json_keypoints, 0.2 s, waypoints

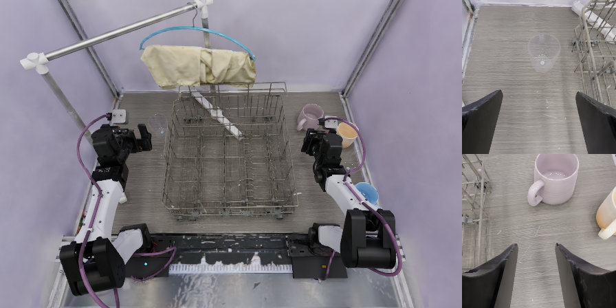R 368 -317 153, 93 -5 -35, -7 -100 -4, 48. L 350 334 223, 95 -3 -31, -2 -100 3, 89. Camera -164 -9 970, 50 0 -87, -1 -100 -1
{"right": {"points": [255.3, -311.4, 195.6, 369.9, -283.6, 154.9, 365.1, -351.4, 151.8]}, "left": {"points": [235.7, 337.7, 260.3, 348.4, 279.7, 224.3, 350.9, 388.3, 221.4]}}

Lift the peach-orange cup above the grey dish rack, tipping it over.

{"right": {"points": [268.6, -321.1, 205.7, 379.4, -309.0, 151.3, 367.1, -370.0, 148.4]}, "left": {"points": [216.9, 338.4, 292.0, 318.7, 271.4, 241.9, 332.2, 379.1, 243.0]}}
